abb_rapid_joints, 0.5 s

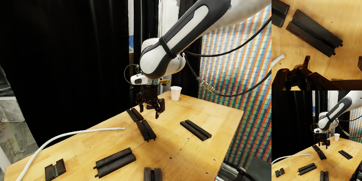R joints 11 11 -1 -121 2 133 -98, 562 105 121, 1 4 -100, -96 -27 -2, 82. Camera 180 429 440, 78 -51 -35, -56 -83 -4
MoveAbsJ [11.0,10.9,-1.0,-121.5,2.0,133.0,-98.3], vmax, fine, tool0;
g_MoveTo 82.4;

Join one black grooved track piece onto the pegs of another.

MoveAbsJ [8.3,17.2,0.9,-115.0,0.5,132.0,-118.9], vmax, fine, tool0;
